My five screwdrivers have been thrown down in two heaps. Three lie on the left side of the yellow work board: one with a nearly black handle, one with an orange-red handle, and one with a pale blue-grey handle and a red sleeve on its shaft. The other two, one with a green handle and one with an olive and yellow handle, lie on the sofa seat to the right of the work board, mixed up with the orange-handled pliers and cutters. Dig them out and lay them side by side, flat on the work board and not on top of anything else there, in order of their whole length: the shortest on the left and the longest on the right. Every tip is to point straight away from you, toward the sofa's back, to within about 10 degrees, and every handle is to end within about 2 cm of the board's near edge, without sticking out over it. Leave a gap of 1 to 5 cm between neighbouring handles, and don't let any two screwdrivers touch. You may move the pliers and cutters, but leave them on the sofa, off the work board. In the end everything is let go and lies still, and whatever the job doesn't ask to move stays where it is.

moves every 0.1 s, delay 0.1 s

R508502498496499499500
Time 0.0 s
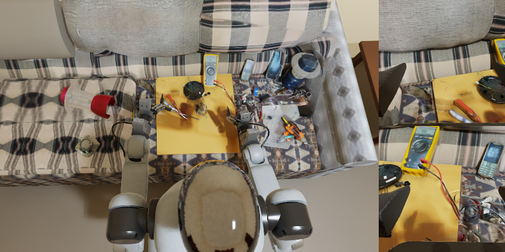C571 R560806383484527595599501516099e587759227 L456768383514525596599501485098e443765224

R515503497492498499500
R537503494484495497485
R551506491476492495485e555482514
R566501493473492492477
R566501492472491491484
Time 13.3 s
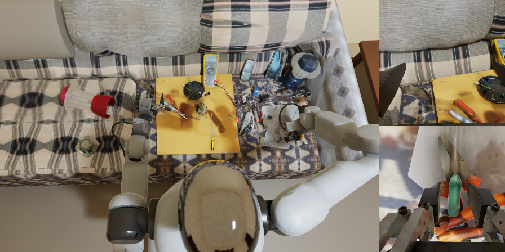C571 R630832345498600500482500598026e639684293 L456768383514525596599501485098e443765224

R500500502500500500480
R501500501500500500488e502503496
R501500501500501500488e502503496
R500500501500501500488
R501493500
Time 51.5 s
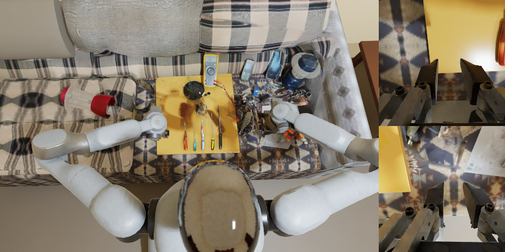C571 R589802340501600504600499496024e644684282 L462804337501599512600499499028e387700295

L480495500
L491498501
hold
L498499502
L500499502
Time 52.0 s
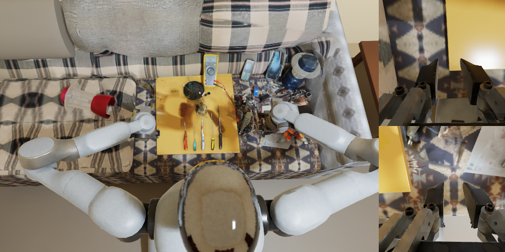C571 R589802340501600504600499496024e644684282 L454803337501599512600499499028e382697288

hold
hold
hold
hold
hold
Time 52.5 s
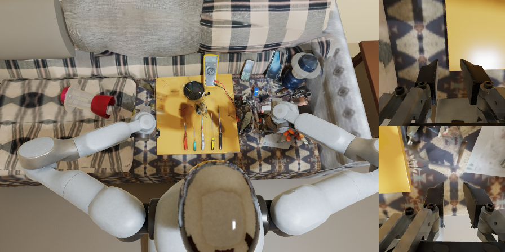C571 R589802340501600504600499496024e644684282 L454803337501599512600499499028e382696288

hold
hold
hold
hold
hold
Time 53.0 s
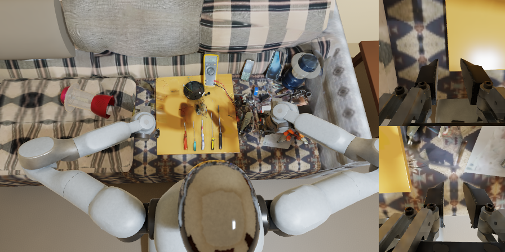C571 R589802340501600504600499496024e644684282 L454803337501599513600499499028e382696288

hold
hold
hold
hold
hold
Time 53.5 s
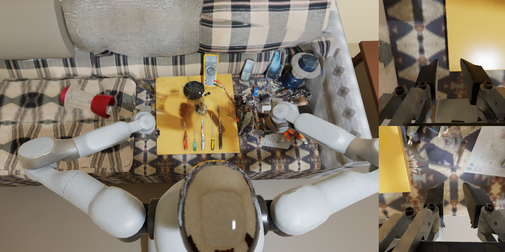C571 R589802340501600504600499496024e644684282 L454803337501599513600499499028e382696288

done
